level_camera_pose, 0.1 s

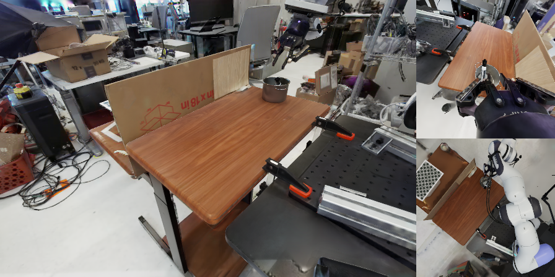R 245 204 750, -52 66 -55, -82 -21 53, 31. Camera 326, -3 57 82, 100 5 0
R561551437448566445418479553031

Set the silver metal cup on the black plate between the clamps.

R555550435470587460409488541031
